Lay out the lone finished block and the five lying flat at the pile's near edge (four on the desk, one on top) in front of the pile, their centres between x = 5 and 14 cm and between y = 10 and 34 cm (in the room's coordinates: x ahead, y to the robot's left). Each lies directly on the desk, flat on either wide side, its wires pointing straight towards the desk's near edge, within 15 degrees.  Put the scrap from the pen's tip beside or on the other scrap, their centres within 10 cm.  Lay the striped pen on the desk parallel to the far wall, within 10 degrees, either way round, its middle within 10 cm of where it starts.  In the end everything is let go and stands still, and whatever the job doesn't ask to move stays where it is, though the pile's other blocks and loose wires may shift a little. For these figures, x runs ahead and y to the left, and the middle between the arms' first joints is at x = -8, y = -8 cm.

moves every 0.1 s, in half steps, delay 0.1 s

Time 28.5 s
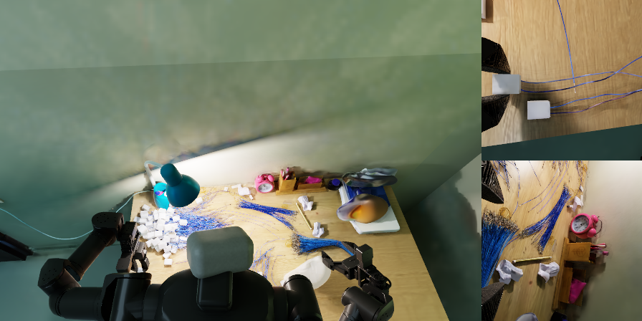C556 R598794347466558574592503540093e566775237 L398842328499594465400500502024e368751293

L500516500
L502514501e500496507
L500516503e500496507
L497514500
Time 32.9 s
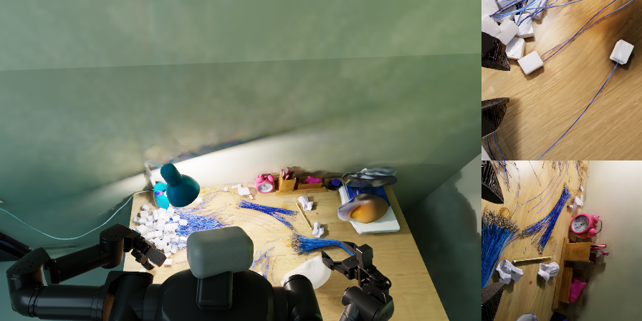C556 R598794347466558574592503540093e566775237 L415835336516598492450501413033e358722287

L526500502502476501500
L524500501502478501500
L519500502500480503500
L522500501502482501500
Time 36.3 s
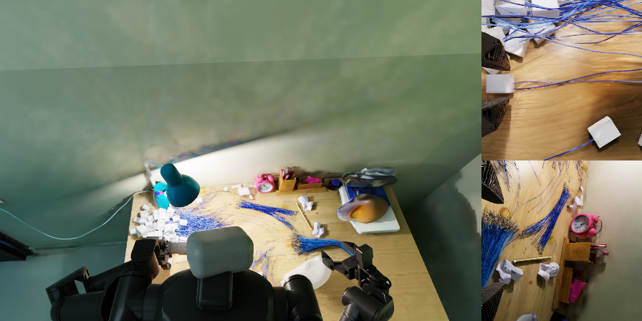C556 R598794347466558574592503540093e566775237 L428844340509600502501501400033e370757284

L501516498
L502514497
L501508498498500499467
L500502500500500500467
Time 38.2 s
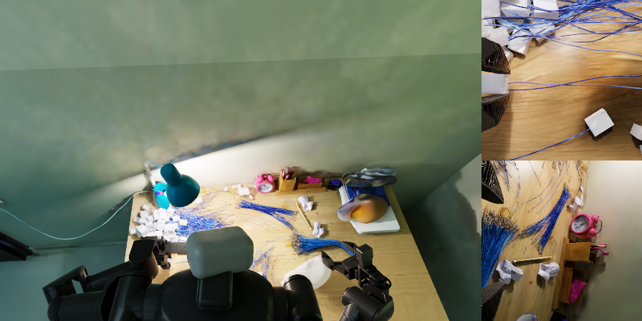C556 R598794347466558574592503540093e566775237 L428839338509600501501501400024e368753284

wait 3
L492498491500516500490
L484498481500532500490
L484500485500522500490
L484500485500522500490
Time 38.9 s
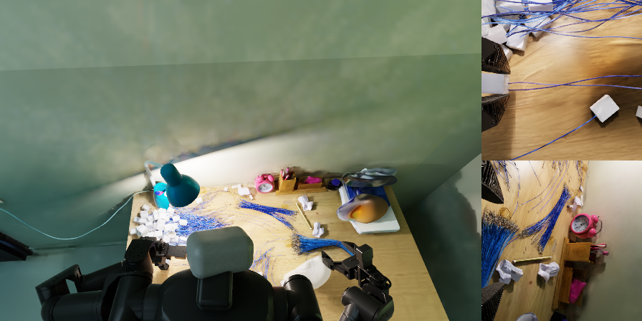C556 R598794347466558574592503540093e566775237 L427838336510600500489501401024e365749283

L484498481500532500490
L482500484500522503490
L482500484500522503490
L487500478500532500490
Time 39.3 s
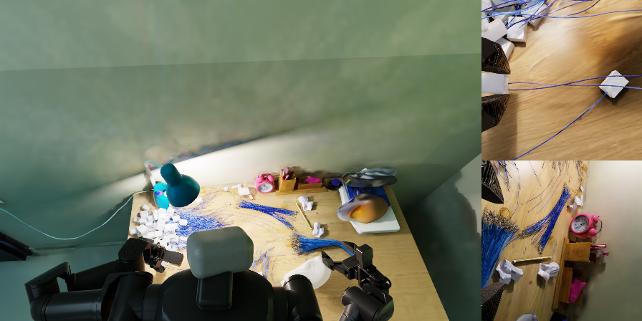C556 R598794347466558574592503540093e566775237 L424838333510600499470502405024e361739283

L485500484499522502490
L482502484499522502490
L483502480500532500490
L482502484499522502490
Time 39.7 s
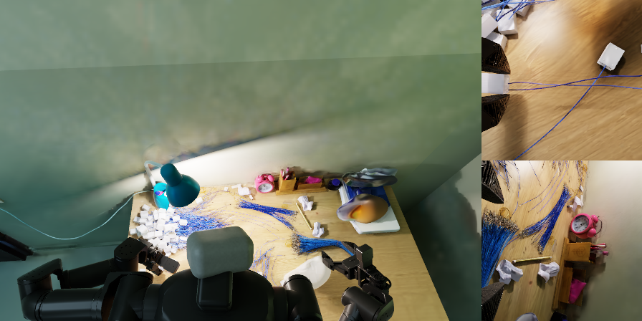C556 R598794347466558574592503540093e566775237 L422838330510600497451502413024e359731285

L480504483499522502490
L481504478500534500490
L480504483499522502490
L482504481498522503490
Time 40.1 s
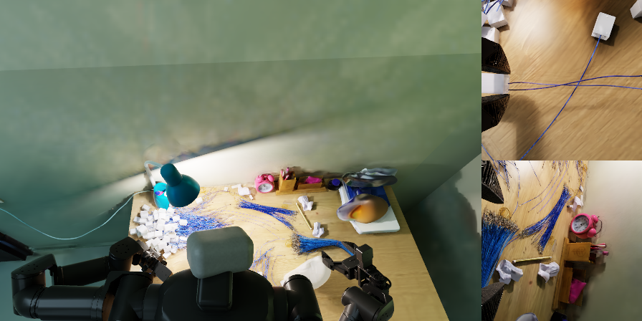C556 R598794347466558574592503540093e566775237 L419838327508600496437502423024e358724286

L482504477499532502490
L483504482499522502490
L483504482499522502490
L484504478498532499490
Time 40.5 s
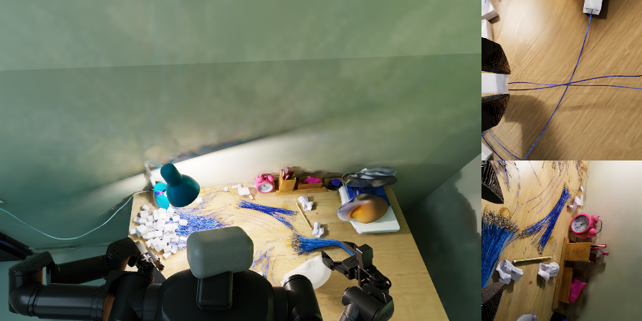C556 R598794347466558574592503540093e566775237 L417838324507600494423502436024e358720287

L484504481497522500490
L482504484499522502490
L484504478500532500490
L484504485500522500490
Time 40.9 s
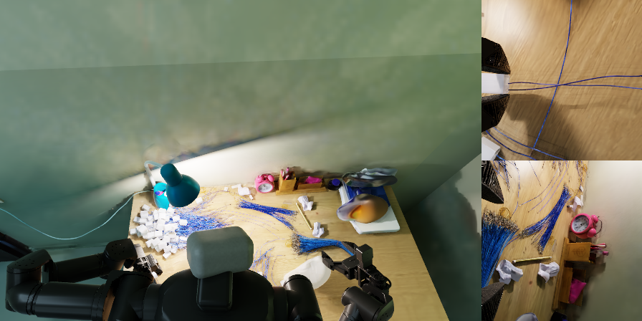C556 R598794347466558574592503540093e566775237 L414839320506600493412502453024e357717288

L485504484499522502490
L483506480499532502490
L486504485500522500490
L485504486500522500490e501486508
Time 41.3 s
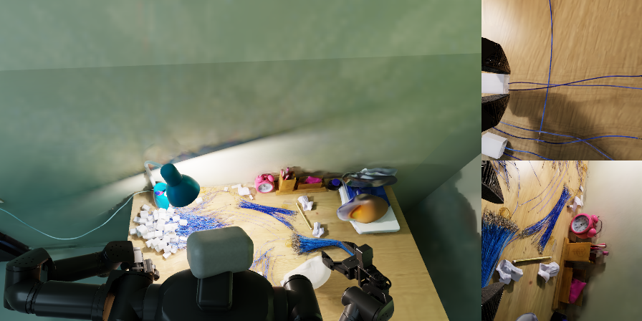C556 R598794347466558574592503540093e566775237 L411839318504600492405502469024e357715288

L481506478499532502490
L485504484497522500490
L486504485498522499490
L483508482500532500490
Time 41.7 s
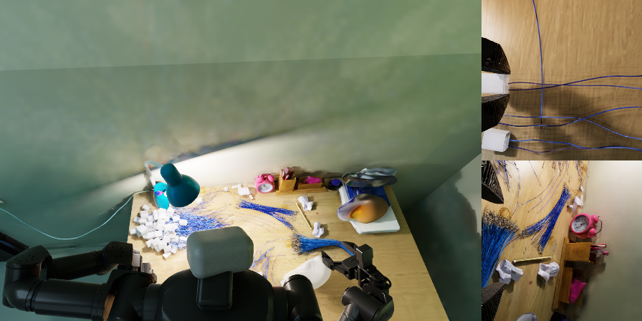C556 R598794347466558574592503540093e566775237 L409840315503600491401502487024e358714289

L486518482499524502490
L494524491500508500490
L499518494
L501516496
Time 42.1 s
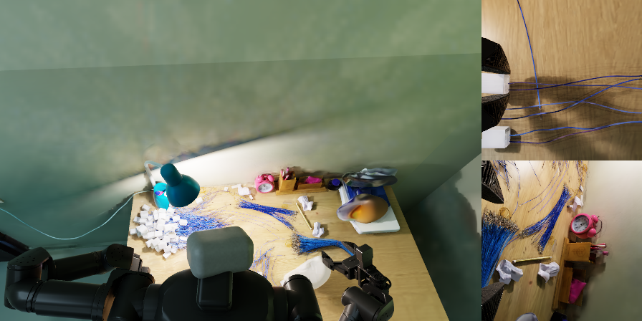C556 R598794347466558574592503540093e566775237 L407843313501600491400501498024e358717288

L501518496
L500518497
L500514497
L500508497498500499514
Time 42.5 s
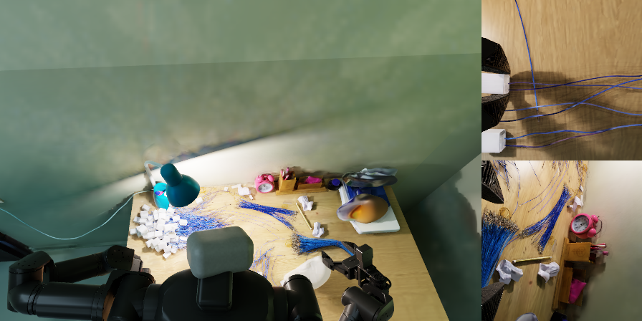C556 R598794347466558574592503540093e566775237 L407846313501600491400501498024e358720287

L500502497498500499511
L500500500500500500509
hold
hold
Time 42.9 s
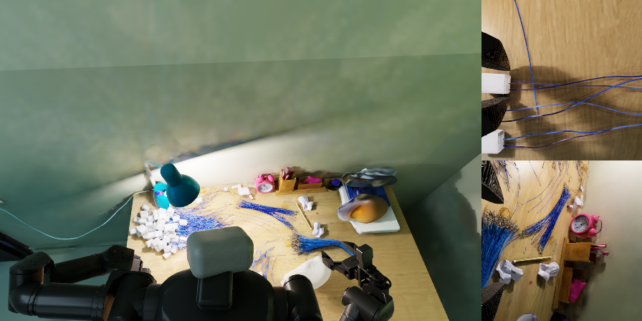C556 R598794347466558574592503540093e566775237 L407847312502600491400501498033e358720287

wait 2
L501488498
L500476500
L498478499
L498480499500488500500
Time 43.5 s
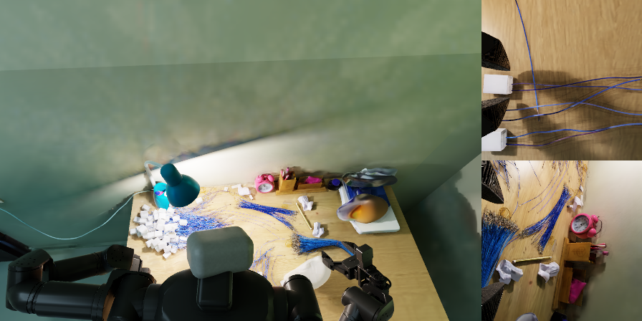C556 R598794347466558574592503540093e566775237 L407844312501600491400501498033e358715289

L501476498500474500500
L497472498499468502500
L498472496499466502500
L497484498499480502500
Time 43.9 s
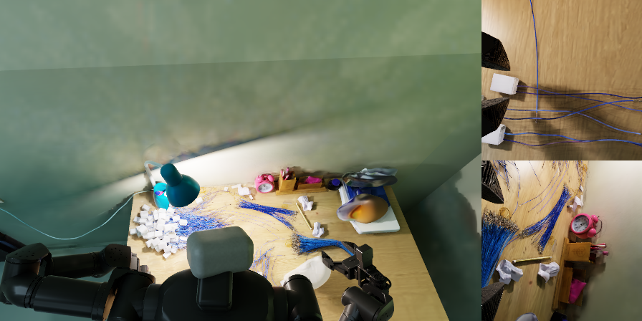C556 R598794347466558574592503540093e566775237 L407839313503600492403501476033e358708291

L496494495
hold
hold
hold
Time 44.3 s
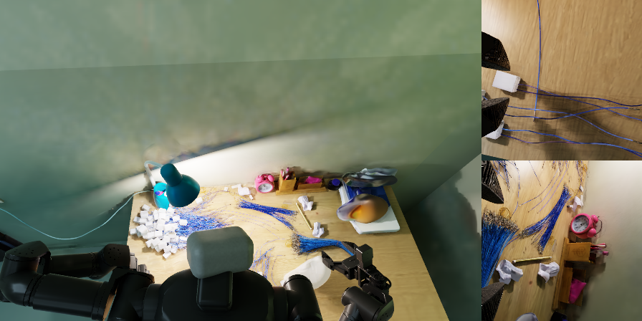C556 R598794347466558574592503540093e566775237 L407838312503600491404501474033e358705291

hold
L504498505497486498500
L508496513495470496500
L503498522494462498500
L502498521494462498500
L502498524494464498500
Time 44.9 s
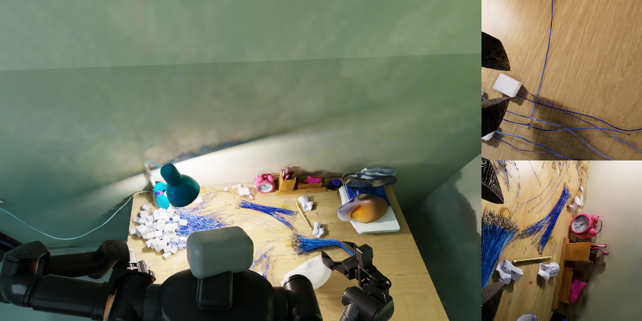C556 R598794347466558574592503540093e566775237 L408837315509599487413501451033e358706291

L503498522495464496500
L505498524495462496500
L503498520495462496500
L503500520495462496500
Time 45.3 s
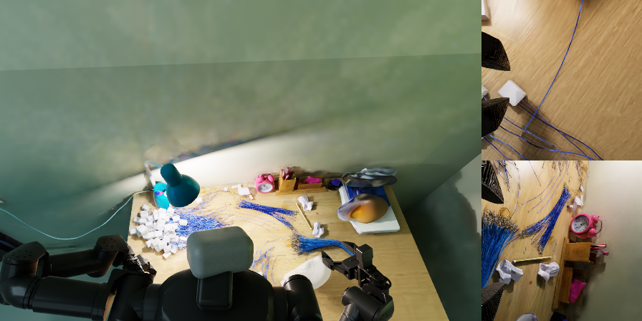C556 R598794347466558574592503540093e566775237 L410836319515598486429501429033e358707290

L503500520496462495500
L503500522496464495500
L500500520496464495500
L503500522498462493500
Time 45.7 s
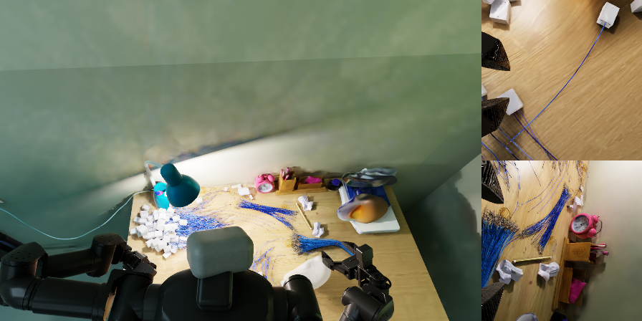C556 R598794347466558574592503540093e566775237 L412836322523597488451501413033e358707289

L501500518496462495500
L500500520496464495500
L503500520498464493500
L502502521499462494500
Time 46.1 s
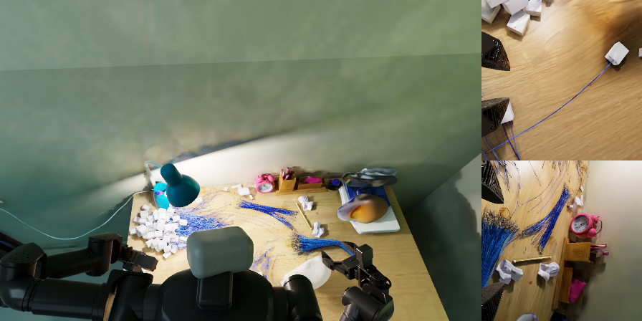C556 R598794347466558574592503540093e566775237 L413836326531595493476501403033e358706288

L501502518499462494500
L502500517499464494500
L502502517499464494500
L504502518500464493500
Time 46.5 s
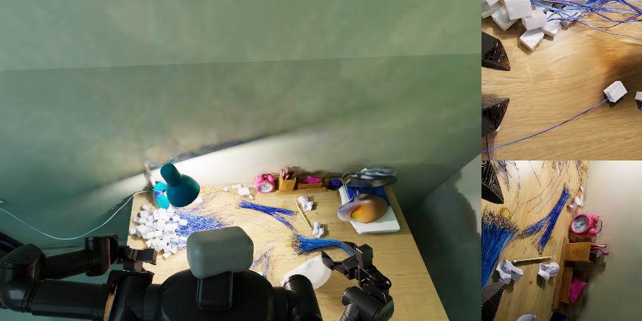C556 R598794347466558574592503540093e566775237 L414836330536593502504501400033e358706288

L504502518500464493500
L502502517500462493500
L502504517502464494500
L500504510501480496500
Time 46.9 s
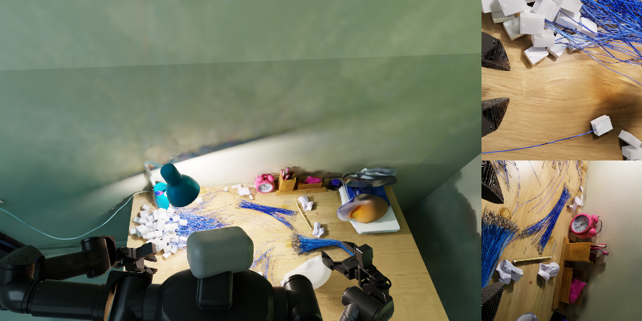C556 R598794347466558574592503540093e566775237 L415836334539591513531501405033e358706287

L501502508501482496500
L502502514501474496500
L503504510502476497500
L506502509502480497500
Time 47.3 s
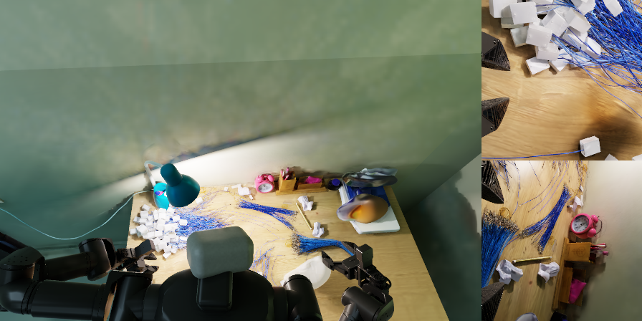C556 R598794347466558574592503540093e566775237 L415836336539590521545501411033e358707286

L507502508501480496500
L506502509501480496500
L505502506501484496500
L505502506502486497500
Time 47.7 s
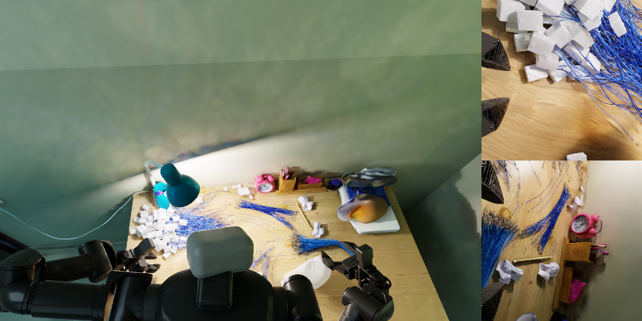C556 R598794347466558574592503540093e566775237 L416837338538589526556500417033e358708286

L504502508502486497500
L506502505502486497500
L504502505502486497500
L505502504501486496500
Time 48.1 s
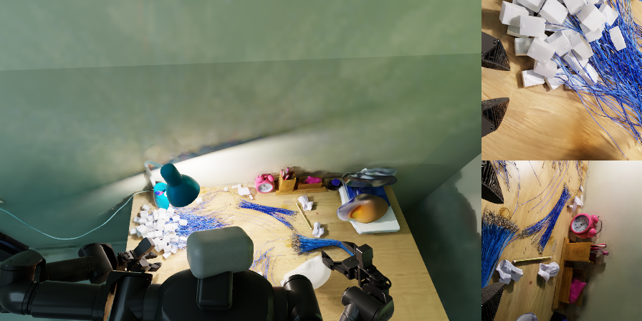C556 R598794347466558574592503540093e566775237 L417837340536587532565501424033e357709286

L503502502501490498500
L502502504501490498500
L505502506501488498500
L505502506502486497500
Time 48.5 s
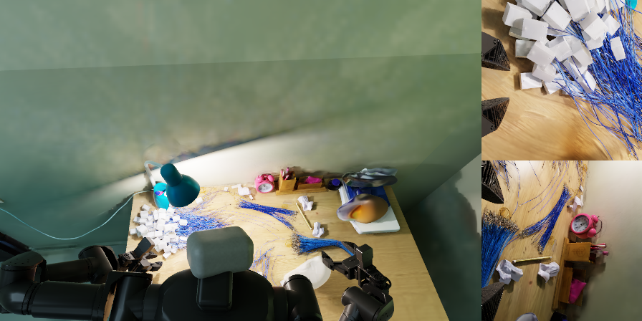C556 R598794347466558574592503540093e566775237 L417837341534587536571501430033e357710285

L505502506502486497500
L504502505500486497500
L504502501500492497500
L504500501
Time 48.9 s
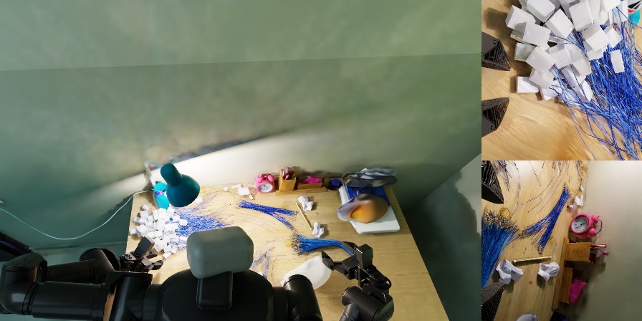C556 R598794347466558574592503540093e566775237 L417837342533586540577500436033e357711285

hold
hold
hold
L504512505
L507522510
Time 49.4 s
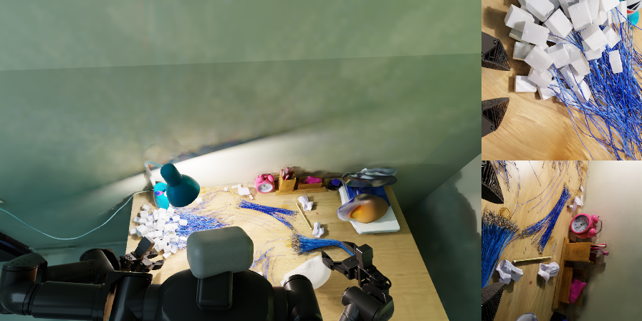C556 R598794347466558574592503540093e566775237 L418838342533586540577500436033e357712285

L509526514499500502500
L508520513
L508518516
L508522516
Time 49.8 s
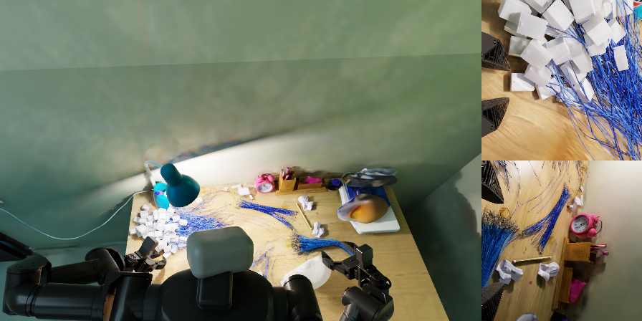C556 R598794347466558574592503540093e566775237 L420842343532586539577500436033e357718285

L506516512
L504512511
L502512511
L503512510
